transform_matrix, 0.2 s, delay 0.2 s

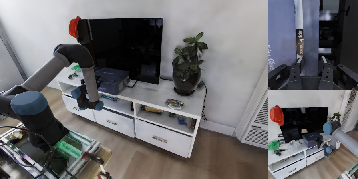R 615 192 151, 100 2 -7, 7 0 100, 38. Camera -180 -632 698, 73 44 -52, 48 -87 -6
matrix: -0.017 0.070 0.997 0.615 1.000 0.000 0.017 0.192 0.001 0.998 -0.070 0.151; gripper: 0.038

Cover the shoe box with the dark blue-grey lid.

matrix: -0.017 0.080 0.997 0.603 1.000 0.000 0.017 0.192 0.002 0.997 -0.080 0.153; gripper: 0.042
